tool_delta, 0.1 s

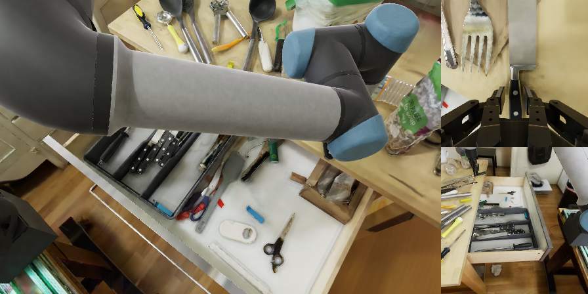R 259 587 356, -1 100 -2, 100 1 -6, 27. Camera 833, 0 89 45, 100 0 0

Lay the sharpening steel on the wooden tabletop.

R500499495500500500504
